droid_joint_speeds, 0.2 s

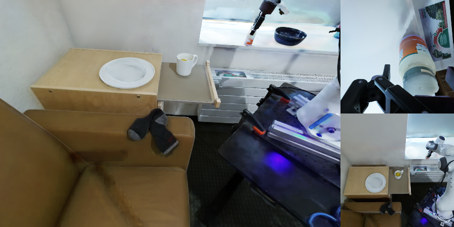R joints -38 37 -8 -101 24 140 -88, 496 -458 122, 18 8 -98, -41 91 0, 76. Camera 101 633 468, 47 -51 -72, -69 -72 6

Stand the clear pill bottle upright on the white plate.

[0.03, 0.00, -0.03, -0.01, 0.03, 0.00, -0.03, 0.10]
